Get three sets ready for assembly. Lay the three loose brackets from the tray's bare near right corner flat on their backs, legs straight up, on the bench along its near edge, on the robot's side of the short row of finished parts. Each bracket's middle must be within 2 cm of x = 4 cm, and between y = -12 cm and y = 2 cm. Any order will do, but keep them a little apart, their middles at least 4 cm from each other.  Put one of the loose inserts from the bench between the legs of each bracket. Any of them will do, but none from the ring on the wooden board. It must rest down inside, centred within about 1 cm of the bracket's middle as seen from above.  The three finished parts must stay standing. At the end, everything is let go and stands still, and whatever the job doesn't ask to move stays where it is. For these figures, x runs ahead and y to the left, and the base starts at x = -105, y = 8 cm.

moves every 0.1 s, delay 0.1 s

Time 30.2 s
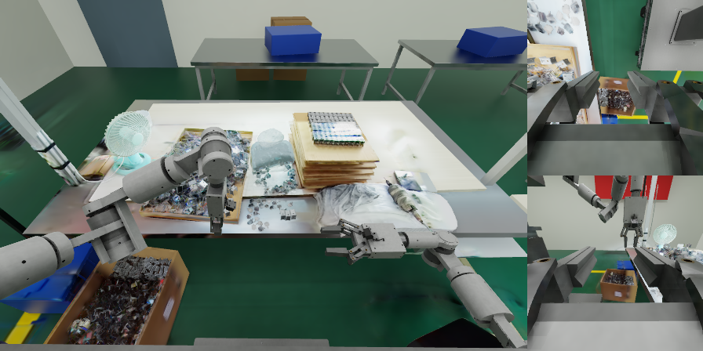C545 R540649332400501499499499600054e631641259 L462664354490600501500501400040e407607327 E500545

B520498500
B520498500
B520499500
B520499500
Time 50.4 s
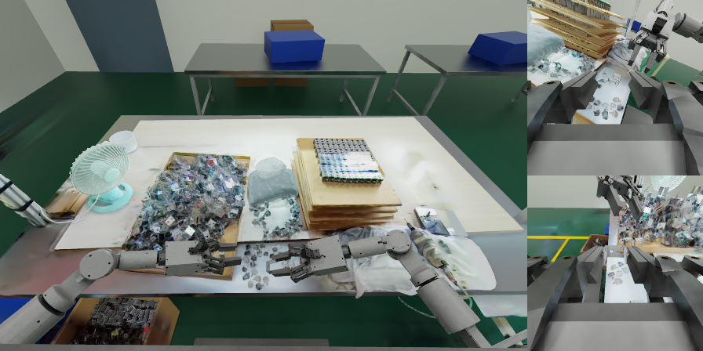C545 R509677325412548501501500600033e620645257 L480673334589538526537473411044e365641246 E500545

R511509499501500488500 L493507507491490511500
R511509500501499487500 L493507507491490511500
R511509500501499487500 L494506507491490510500
R511508500501500488500 L494506508491491510500e517504513
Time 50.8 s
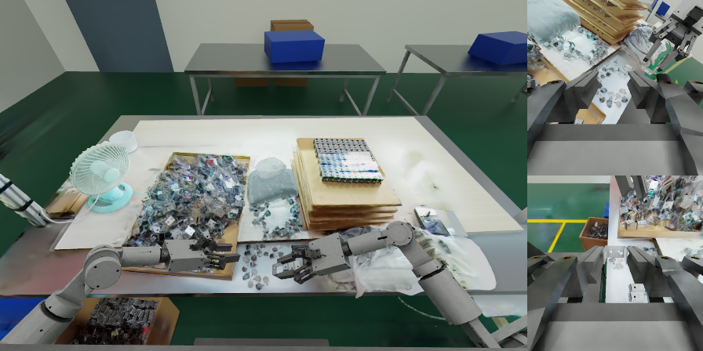C545 R514681324424565501501500600033e622644263 L477677337575558532557467425042e376643244 E500545

R512508500501500488500 L494506508491491510500e512504520
R512508500500500488500 L492506508492491511500
R511508500500500488500 L493506507491491511500
R511508500501499488500 L494505508491490510496e515502531
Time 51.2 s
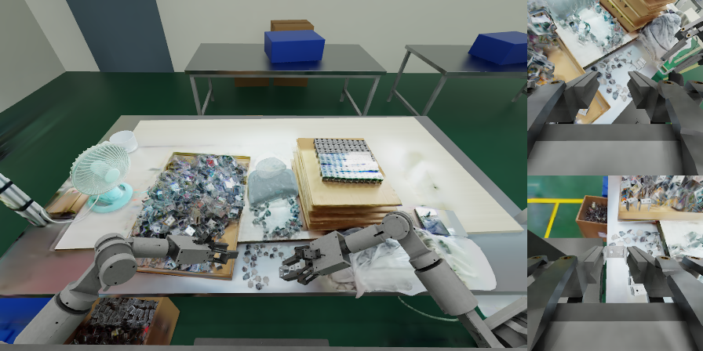C545 R520685324436577501501500600033e621643269 L473679340561573532572467439042e384644252 E500545

R511508500501499488500 L494505508491490510500e510500536
R511508500500500487500 L492506509491491511495
R511507500500500488500 L494505509491491510500
R510507500501500488500 L495504508491491510500e516495539
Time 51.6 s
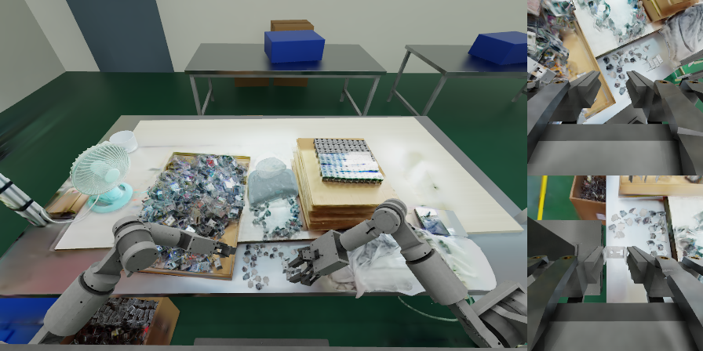C545 R524688324450587501501500600033e618643275 L471681342546584530583470454037e391644264 E500545

R511508499501500488500 L494505507490490510500e511492543
R511507499500499488500 L492505509491491511500
R511508500500499488500 L493504508491491510500
R510508500500500488500 L494504507491490510500e515487537
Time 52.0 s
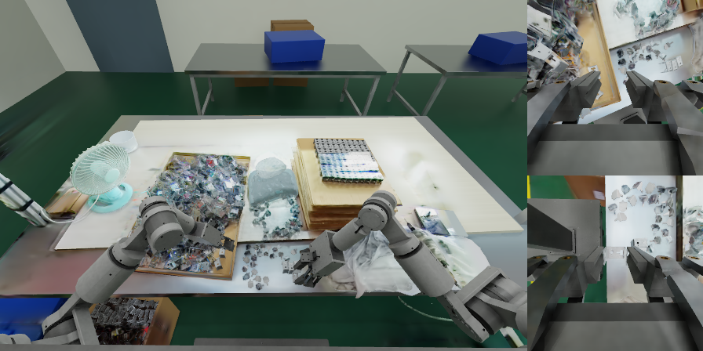C545 R529691323466594501500499600033e613641281 L468684345529593522593478471036e398641279 E500545

R510507500500500488500 L494504507491491509500e510485539
R506504500500500493500 L495502506495495506500
R505503500501500494500 L497502505495495505500
R507505499500500492500 L496504504493494507500e507487526
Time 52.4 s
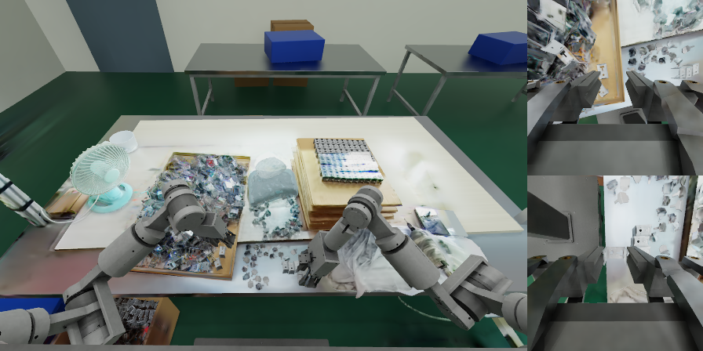C545 R533693323479598501500499600033e607640286 L466685347516598515598487484036e404636291 E500545

R506505500500500492500 L497502505494494506500e504486528
R506504500500500493500 L495503506495495506495
R506504500500500494500 L496504504495494506495
R505504500500500494500 L498502503495495505500
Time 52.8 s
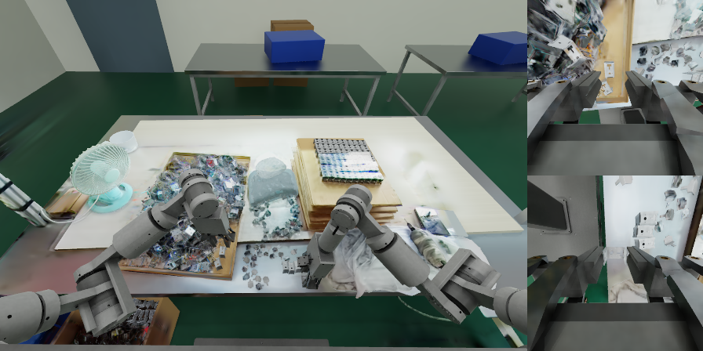C545 R536696323491600501501499600033e603639289 L464687349504600506600496495031e407631300 E500545

R505504500500500494500 L498502502495496504500e501487520
R503504500500500496500 L499503502497497503500e494490518
R502504500 L498503503
R502504500500500498500 L499503502
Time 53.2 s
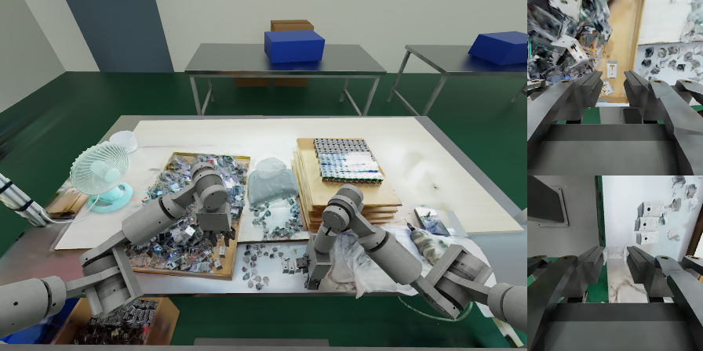C545 R537697323497600501501499600033e601638290 L463688350500600502600500499031e408627306 E500545

R502504500 L499504501
R501504500500500499500 L498504500499499501500e493496508
R501504499500500498500 L498503500e492494510
R501502500 L499502502
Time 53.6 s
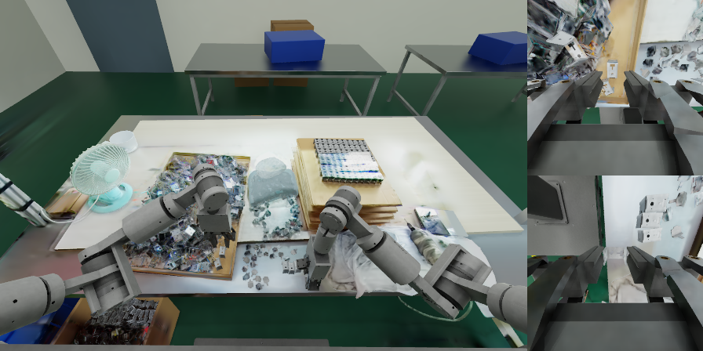C545 R538699323500600501501499600033e600638290 L463690350499600501600501500031e407626307 E500545

R500502500 L500502501
R500503500 L500503500
R500504500 L500504500
R500504500 L499504500e493496507
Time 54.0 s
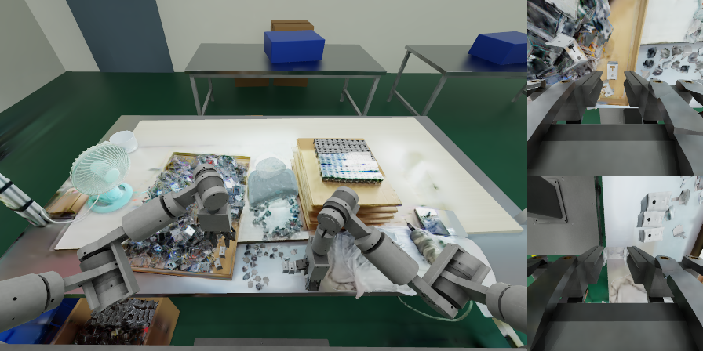C545 R538700323501600501501499600033e600638290 L463690350499600501600501500031e406626309 E500545

R500504500 L499503500e491496508
R500504500 L498503501
R500503500 L500503500
R500503500 L500503499
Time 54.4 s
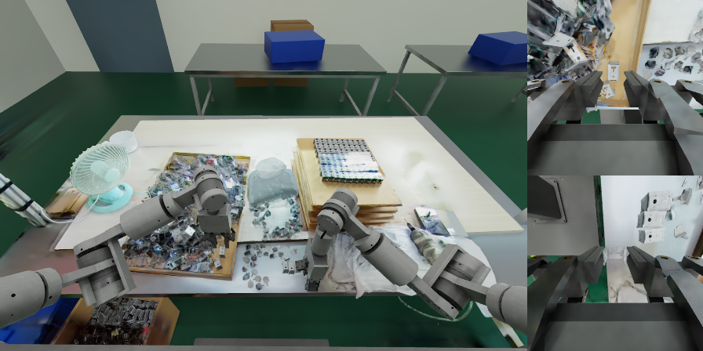C545 R538701323501600501501499600033e600638290 L463692350499600501600501500031e404625310 E500545

hold
Le497498504
Le497497504
hold
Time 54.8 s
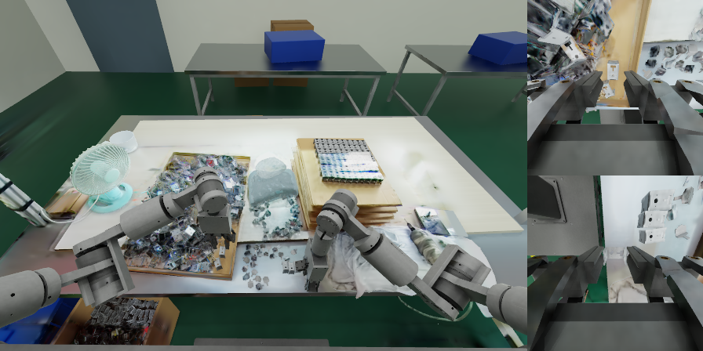C545 R538701323501600501501499600033e600638290 L463692350499600500600501500031e403625310 E500545

hold
hold
R499504502500500500506 L500505501
R498508505 L500510501500502500500
R499511504 L499513500
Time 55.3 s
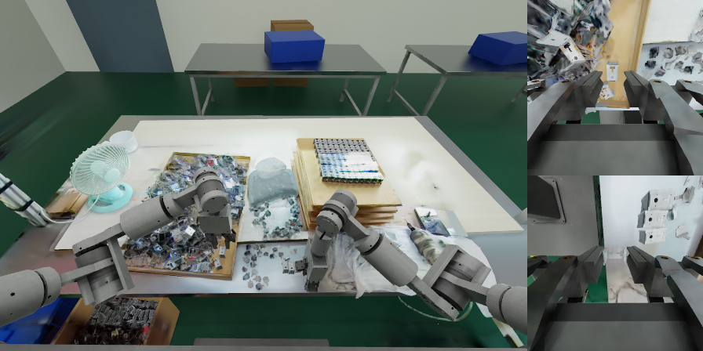C545 R538703323501600501501499600033e600638290 L463693350499600501600501499031e403625310 E500545

R499511502 L499513500500502500500
R500509501 L500513500
R500507500 L500512500e495498503
R500506500 L499512500e495498504
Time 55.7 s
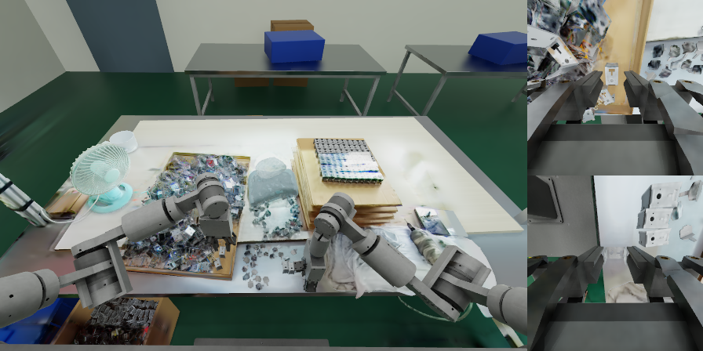C545 R538707324501600501501499600033e600639289 L463699350499600501600501497031e402625310 E500545

R500506500 L498512500
R500503500 L500511500
L500511500
R500501500500500500514 L499507500500501500495
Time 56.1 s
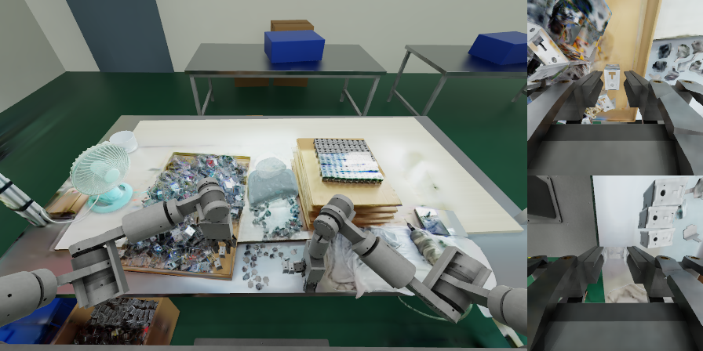C545 R538708324501600501501499600033e601639289 L463704351499600501600501497031e401625310 E500545

R500501500500500500511 L500502499500501500495
R500500500500500500509 L500501499500500500493
L500501500500500500493
L500500500500500500493
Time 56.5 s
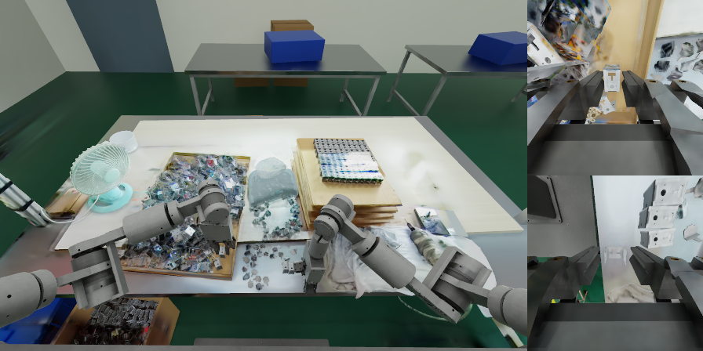C545 R538708324501600501501499600043e601639289 L463704350499600501600501496022e401625310 E500545

L500500500500500500493
L500501500500500500493
L499501500500500500495
L500500500500500500495
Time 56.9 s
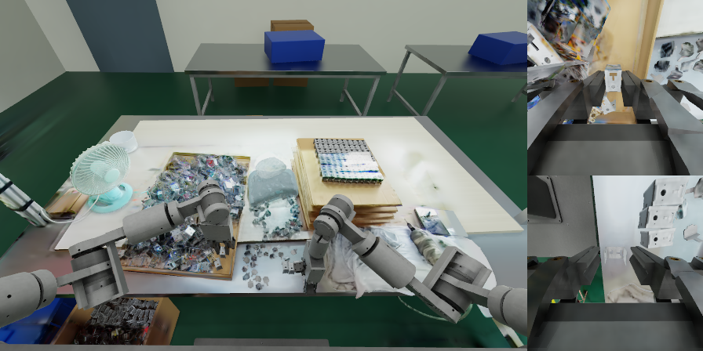C545 R538708324501600501501499600043e601639289 L463704350499600501600501496020e401625310 E500545

R500496500 L500495500500500500506
R500490500 L500490500
R500488500 L500488500
R500488500 L500487500
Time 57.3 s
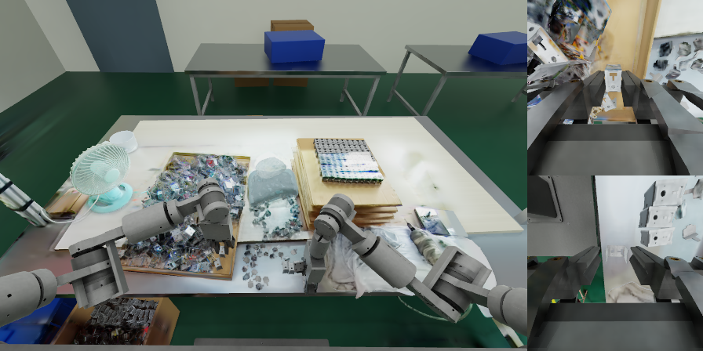C545 R538706324501600501500499600043e600639289 L463702350499600501600501496020e401625310 E500545

R499488500 L500487500
R498488500 L500488500e498494508
R495489501500500505500 L502488499e497495507
R492490501500500510500 L502488499500500499500
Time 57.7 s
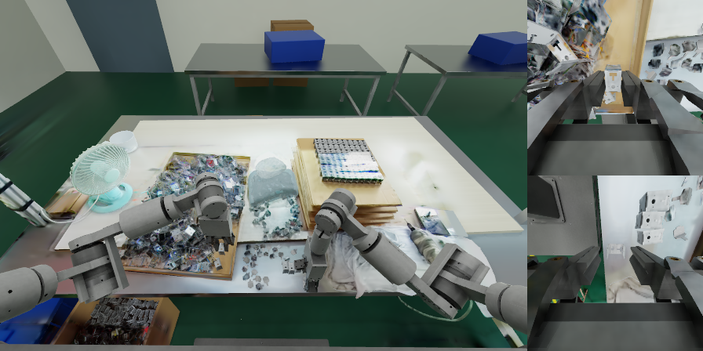C545 R537701324499600501500499600043e600638290 L463697350499600501600501496021e400624312 E500545

R492492500500500512500 L505490496499500492500
R491493500500500512500 L507492494499500487500
R491493500500500512500 L506494493500499487500
R490493500500500513500 L507494493500499487500
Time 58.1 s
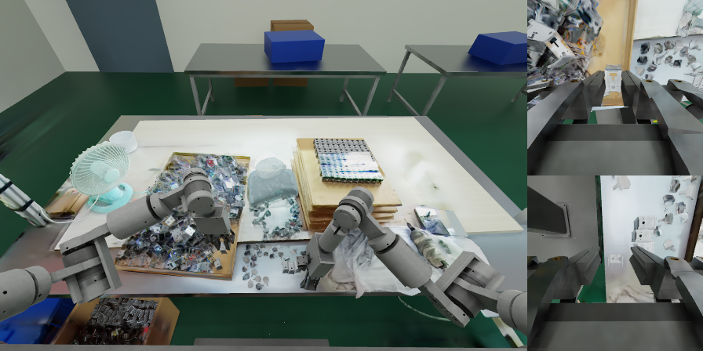C545 R533697324483598501500499600043e606640286 L466692349512599500599488496021e394625311 E500545

R490494500500500513500 L508495492499500487500
R490494500500500512500 L508495492499500487500
R490493500500500512500 L508495492500499487500
R490493500500500513500 L507495492500499488500
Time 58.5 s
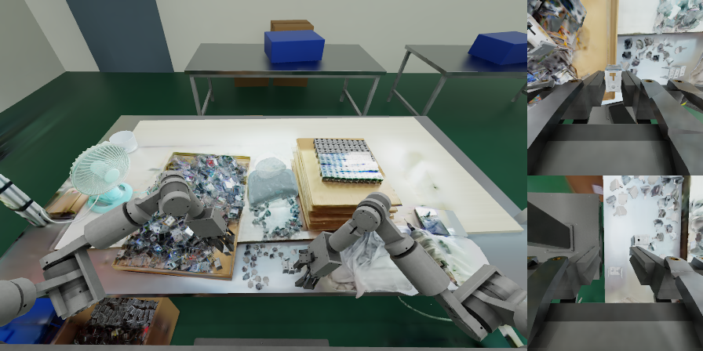C545 R528694324464593501500499600043e613642281 L469690345531595500595469496021e385630304 E500545

R490493500499501513500 L507495491499500488500
R490493500499501512500 L508494492499500487500
R490493500500500513505 L508494492500499487500
R490494500500500513505 L508495492500499487500
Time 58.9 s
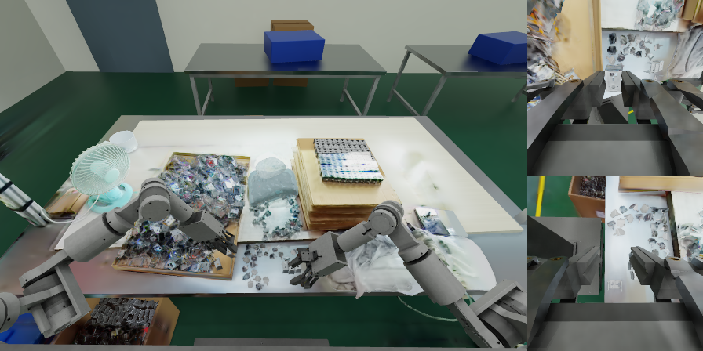C545 R522690324445583501500499600044e619643273 L474686342550587499586450497021e377634295 E500545

R490493500499501512500 L508495492499500487500
R490493500500500512500 L508494492499500487500
R490493500500500513500 L508494492499499487500
R490493500499501513500 L508494491499499487500
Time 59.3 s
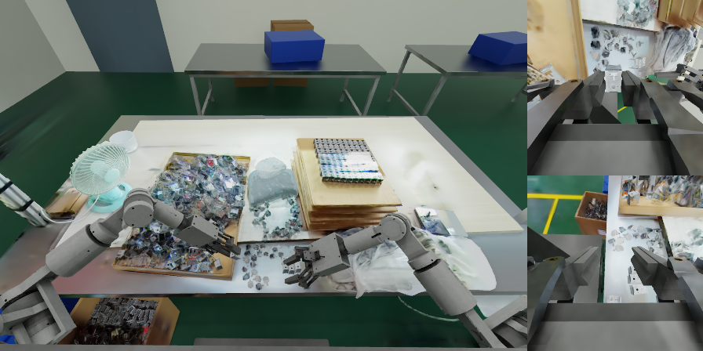C545 R518687324430572501499499600046e623644266 L478684338566575499575434497021e371637286 E500545

R490493500499501513500 L508494491499499487500
R490492500500500513500 L508494492499499487500
R490492500499500513500 L508494492499500487500
R489492500499500512500 L508494492499500487500
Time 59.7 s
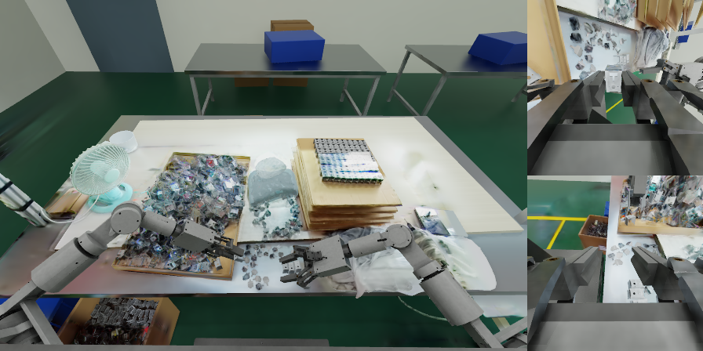C545 R514683325418557500499499600046e623644260 L481681335579561498561421497021e368639277 E500545

R489492500499500512500 L508494492499499487500e502506478
R489492500499501513500 L509493492499499487500e504506478
R489492500499501513500 L509493492499499487500
R489492500499500513500 L508493493499499487500
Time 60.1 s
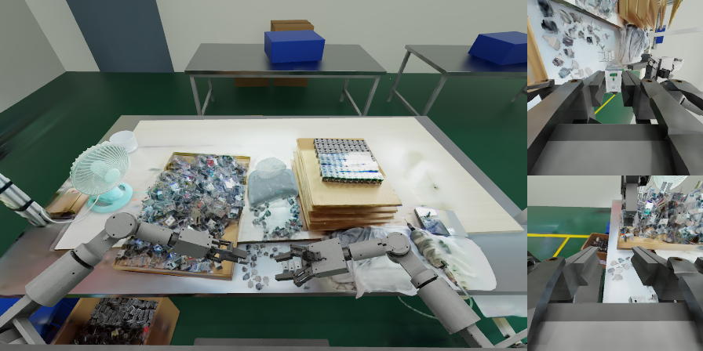C545 R509680325409541500499499600046e621645257 L485677332590544498544410497021e369641269 E500545

R490492501500500513505 L508493493499499487500
R490492501499501513505 L508492493499500487500
R490491500499500513500 L507491493499500487500
R490490500499500512500 L507490494499499487500
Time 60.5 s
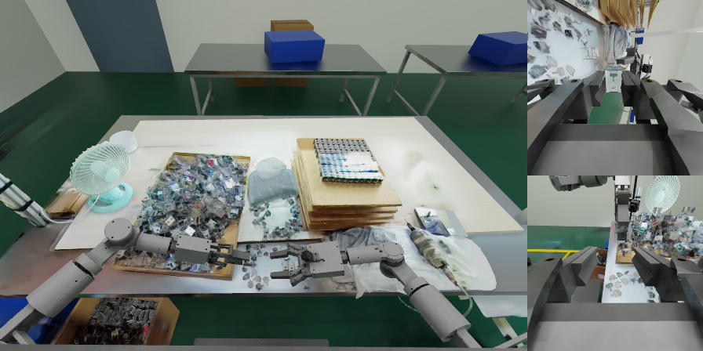C545 R505677325403526501500498600050e616645255 L488675329596529498529404497020e371642264 E500545

R490490500499500512500 L507490494498499487500
R490489500500500512500 L506489494498500486500
R491489500499500512500 L506489495499500487500
R492490500499500511500 L506488496499500487500
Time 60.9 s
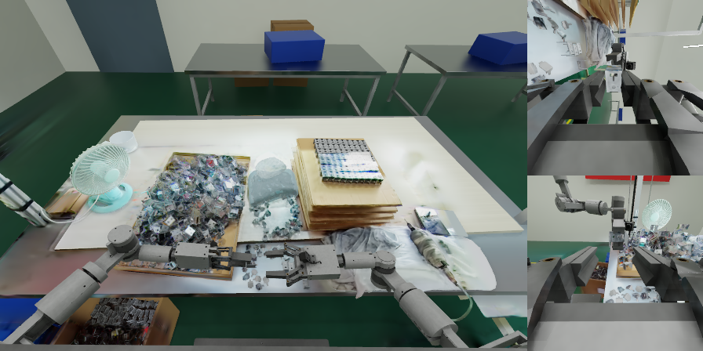C545 R502673325400508500500499600050e611645256 L491671326600510498510400499020e375644261 E500545

R495494500500500506500 L504493498499500493500
R498498500 L501498500
hold
hold
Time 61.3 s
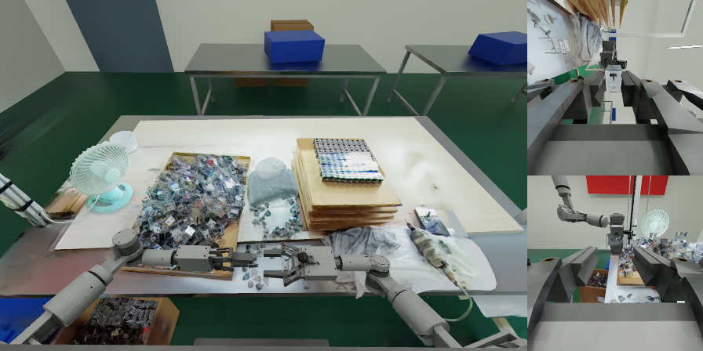C545 R500671325400501500500499600050e607645257 L492668326600501498501400500020e379644261 E500545

hold
R498497500 L500500500500500500504
R495493501
R493493501
R492495500
R492497500
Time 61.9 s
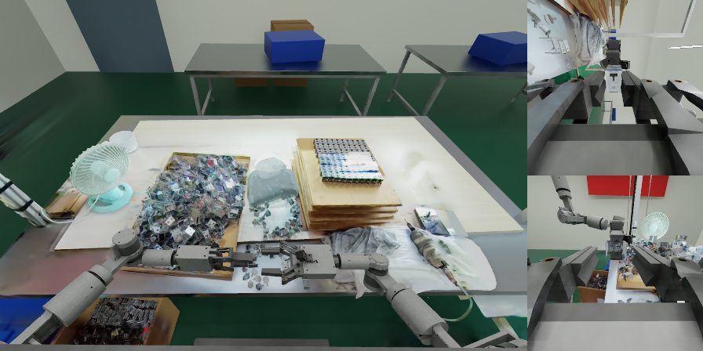C545 R498668325400500500500499600050e607645257 L492668326600501498501400500020e379644261 E500545

R492499500
R492499500500500500496
R491499500 Le493499502
R494500500500500500494 Le493499502
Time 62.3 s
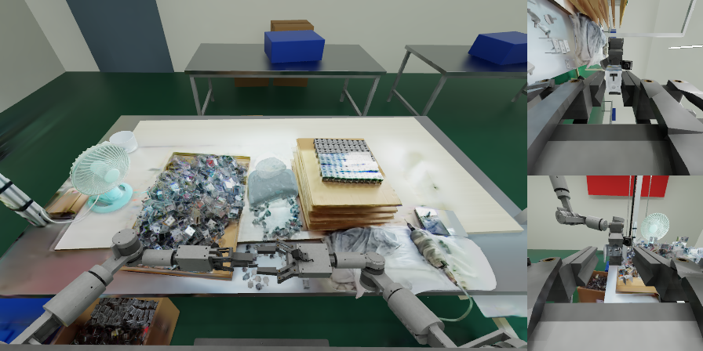C545 R494667326400500500500498600047e605645257 L492668326600501498501400500020e378644261 E500545

R498500500500500500487
R500500500500500500487
R500500500500500500487
R500501500500500500487
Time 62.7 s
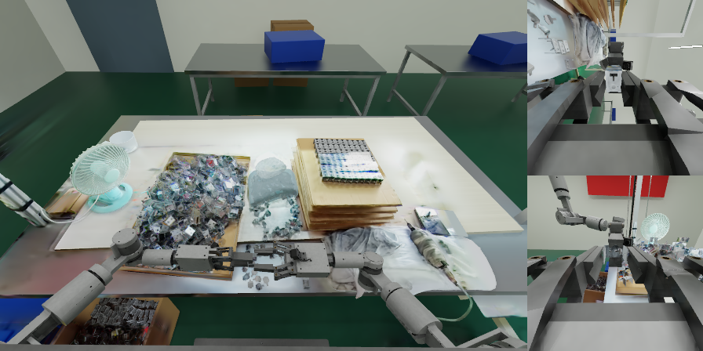C545 R494667326400500500500498600034e604645258 L492668326600501498501400500020e377644261 E500545

R500501500500500500494
R500500499499500500494
R500500500500500500494 L500500500500500500515
R500501500500500500504 L500500500500500500515
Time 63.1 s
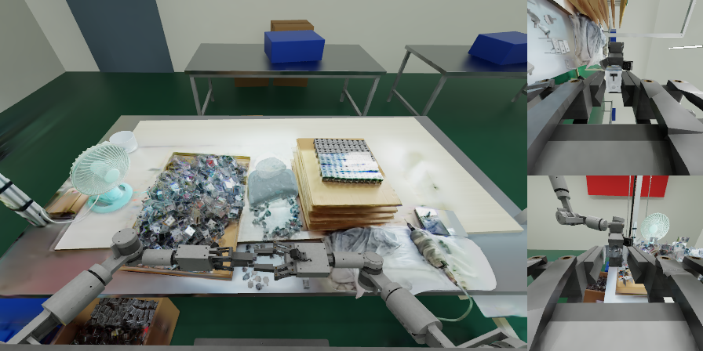C545 R494667326400500500500499600034e604645258 L492668326600501498501400500022e377644261 E500545

L500500500500500500513
hold
R506501500 L495501500
R511501500 L489500500
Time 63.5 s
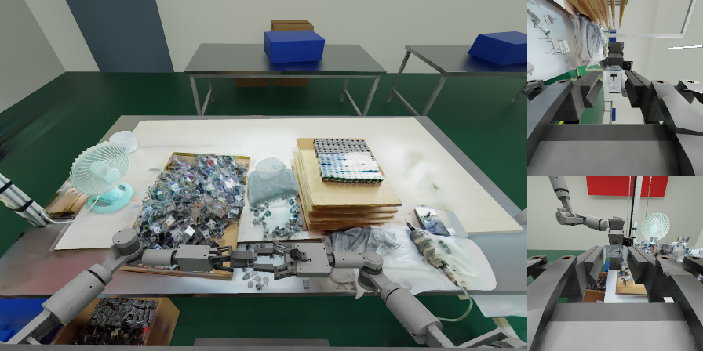C545 R494667326400500500500499600034e605645257 L491668326600501498501400500034e376644261 E500545

R511505500500500494500 L487501500
R511508500500500489500 L488502501501501501500
R511510500501501486500 L490505502505504507500
R510512499501500485500 L491506503508507512500
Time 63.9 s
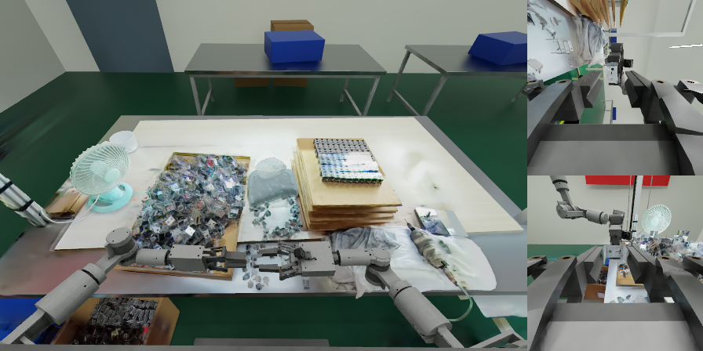C545 R498669325401513500500500600034e610645256 L486669326600505496505400497034e373643264 E500545

R510512499501500485500 L491507505509509514500
R510511500501500485500 L491508505509509514500
R510512500501500485500 L491508505509509514500
R510512500501500485500 L491508505509509514500
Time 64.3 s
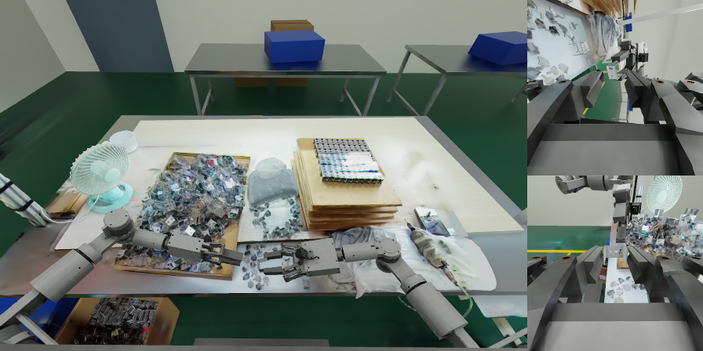C545 R503675325406535500500500600034e617645257 L482672328595526485524404483034e367640274 E500545

R510511500501500485500 L491508506510509514505
R510511500501499485500 L491508506510509514505
R510511500501499485500 L491507506509509514505
R510511501501500485500 L491507506509508514500
